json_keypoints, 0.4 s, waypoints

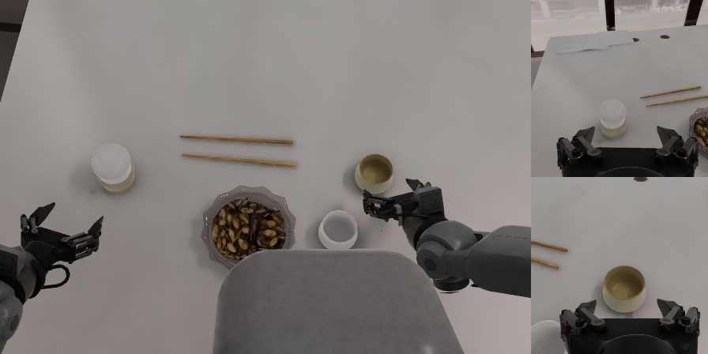R 529 -235 74, 68 18 -71, 26 -97 1, 89. L 416 325 227, 78 -23 -58, -29 -96 -1, 89. Camera -45 6 1373, 42 0 -91, -1 -100 0
{"right": {"points": [446.8, -256.9, 158.9, 514.6, -183.0, 73.5, 543.0, -287.7, 74.3]}, "left": {"points": [322.1, 352.8, 296.7, 400.3, 272.7, 227.0, 431.9, 377.4, 228.0]}}

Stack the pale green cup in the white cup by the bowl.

{"right": {"points": [497.8, -242.2, 105.5, 565.2, -167.4, 20.3, 593.8, -273.0, 20.5]}, "left": {"points": [322.7, 353.1, 296.8, 401.0, 273.0, 227.3, 432.6, 377.7, 228.1]}}
